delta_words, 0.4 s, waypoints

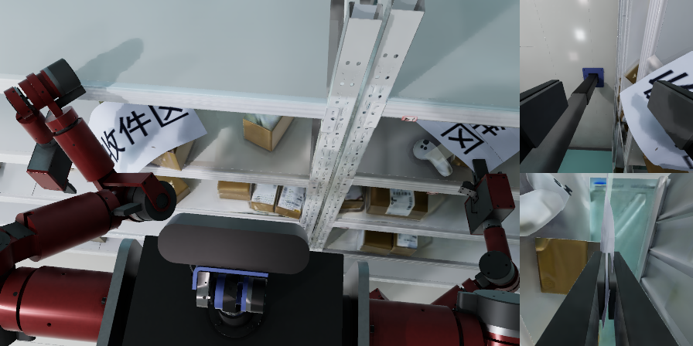R 519 999 483, 3 8 100, -6 -99 8, 2. L -428 974 456, 0 100 -3, 10 3 99, 78. Camera 1127, 0 91 42, 100 0 0

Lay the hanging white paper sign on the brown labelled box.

R left 3 down 6 away 3 cw 1 tipleft 1 close 2 L close 1
